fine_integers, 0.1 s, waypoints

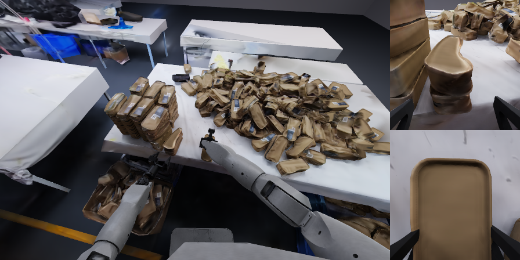R 667 -36 70, 50 -8 -86, -24 -97 -5, 68. L 567 266 88, 91 -40 -12, -40 -91 4, 89. Base. Camera 161 59 926, 60 0 -80, 1 -100 0
66689,-3556,7029,29880,-3876,8187,6821,56676,26611,8800,21075,-4074,18577,8868,0,0,0

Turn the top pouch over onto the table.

66940,-3644,7140,29760,-3629,8216,2717,56905,26542,8600,21177,-4204,18671,9000,-2,5,5
